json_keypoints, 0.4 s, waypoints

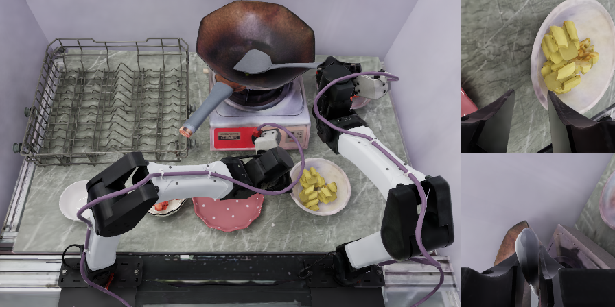R 461 -265 280, 89 -44 -11, -30 -39 -87, 13. L 216 -153 83, 50 -51 -70, -15 -85 51, 37. Camera -179 23 956, 48 -4 -87, -1 -100 4
{"right": {"points": [354.7, -211.6, 292.9, 466.4, -258.4, 293.7, 456.6, -271.0, 265.3]}, "left": {"points": [155.7, -91.7, 166.6, 211.6, -177.2, 97.5, 220.1, -129.1, 68.3]}}

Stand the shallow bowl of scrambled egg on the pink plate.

{"right": {"points": [356.5, -210.5, 289.1, 468.1, -255.8, 286.4, 462.7, -263.5, 268.7]}, "left": {"points": [161.8, -93.9, 167.2, 218.8, -180.4, 100.2, 225.9, -132.6, 69.2]}}
